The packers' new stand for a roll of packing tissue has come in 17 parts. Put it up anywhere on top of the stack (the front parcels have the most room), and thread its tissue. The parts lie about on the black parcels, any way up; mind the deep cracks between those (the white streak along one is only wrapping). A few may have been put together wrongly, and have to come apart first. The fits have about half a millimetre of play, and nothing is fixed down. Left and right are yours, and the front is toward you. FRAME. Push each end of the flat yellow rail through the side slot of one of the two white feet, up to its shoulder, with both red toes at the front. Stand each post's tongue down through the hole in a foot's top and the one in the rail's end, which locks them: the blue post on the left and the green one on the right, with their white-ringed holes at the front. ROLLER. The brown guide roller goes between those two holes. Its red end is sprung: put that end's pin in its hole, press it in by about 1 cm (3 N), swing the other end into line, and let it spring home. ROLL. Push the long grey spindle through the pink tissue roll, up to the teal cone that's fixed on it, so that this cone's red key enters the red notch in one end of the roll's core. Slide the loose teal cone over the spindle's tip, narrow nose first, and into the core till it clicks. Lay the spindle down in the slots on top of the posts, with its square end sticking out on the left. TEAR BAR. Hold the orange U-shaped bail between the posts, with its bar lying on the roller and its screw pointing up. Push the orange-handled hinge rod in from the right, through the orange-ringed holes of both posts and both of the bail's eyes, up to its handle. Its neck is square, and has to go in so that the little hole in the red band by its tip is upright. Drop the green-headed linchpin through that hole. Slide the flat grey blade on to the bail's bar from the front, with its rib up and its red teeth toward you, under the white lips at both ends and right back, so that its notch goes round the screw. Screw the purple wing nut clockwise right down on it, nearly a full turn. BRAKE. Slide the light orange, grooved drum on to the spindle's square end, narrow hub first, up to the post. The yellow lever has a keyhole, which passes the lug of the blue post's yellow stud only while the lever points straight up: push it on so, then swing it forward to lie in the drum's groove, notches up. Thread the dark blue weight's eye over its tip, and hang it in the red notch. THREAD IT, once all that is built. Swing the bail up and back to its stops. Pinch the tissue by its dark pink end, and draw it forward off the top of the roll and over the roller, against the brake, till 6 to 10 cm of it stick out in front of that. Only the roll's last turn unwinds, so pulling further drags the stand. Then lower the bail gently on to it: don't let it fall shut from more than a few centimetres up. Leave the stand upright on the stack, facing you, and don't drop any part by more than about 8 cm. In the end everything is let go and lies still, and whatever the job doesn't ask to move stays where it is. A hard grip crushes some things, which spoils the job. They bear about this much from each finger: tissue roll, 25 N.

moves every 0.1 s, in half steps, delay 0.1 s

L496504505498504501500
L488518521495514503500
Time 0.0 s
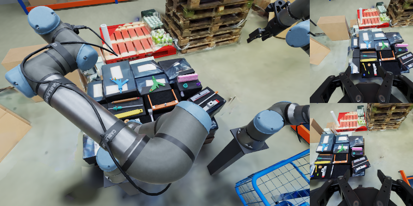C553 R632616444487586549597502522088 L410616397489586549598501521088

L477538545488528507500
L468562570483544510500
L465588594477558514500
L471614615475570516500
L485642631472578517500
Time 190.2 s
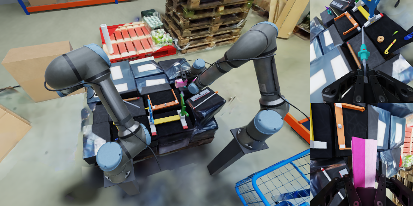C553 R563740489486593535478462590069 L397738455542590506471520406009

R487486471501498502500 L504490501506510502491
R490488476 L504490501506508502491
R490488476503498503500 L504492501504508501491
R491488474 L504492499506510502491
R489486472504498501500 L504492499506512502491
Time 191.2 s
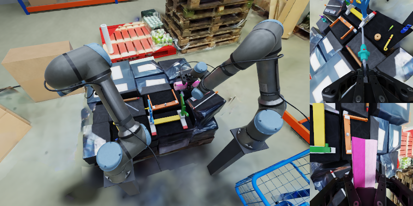C553 R559734476483591538477459588069 L398735454541591506456526414009

R495494488 L506486500510520503491
R497498497 L509480496515532504491
L511474497519542506491
L513474498520540504491
L513474498520542504491
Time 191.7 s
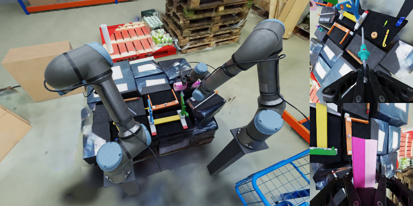C553 R559733474482591538477458588069 L400731454540591507439533428009

L513474498521540506491
L513474498519540506491
L513476498519540506491
L513476498519542506491
L513476498521542506491
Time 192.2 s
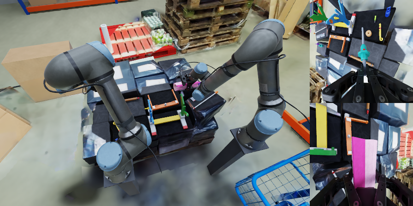C553 R558733474482591538477458588069 L402726453539592508419539457009

L516476496519542506491
L514478496519540506491
L516478496519540507491
L513478498521540508491
L515478498519542506491
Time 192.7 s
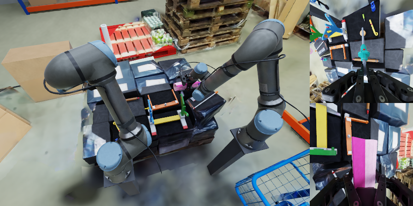C553 R558733474482591538477458588069 L405721452538592510408539491009

L513480498519540506491
L516480496519540506491
L513478498521540508491
L513480498519542507491
L515480498519542507491
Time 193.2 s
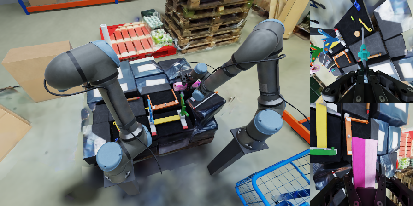C553 R558733474482591538477458588069 L408717451537592512409533527009

L516482496519540507491
L516482496519540507491
L516482496519540507491
L516482496519542506491
L516482496519542506491
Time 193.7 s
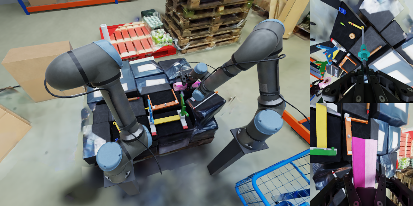C553 R558733474482591538477458588069 L411713450536592514422522559009

L516484496519542507491
L516484496519540507491
L516484496521540508491
L515484498521540508491
L516484496521540508491
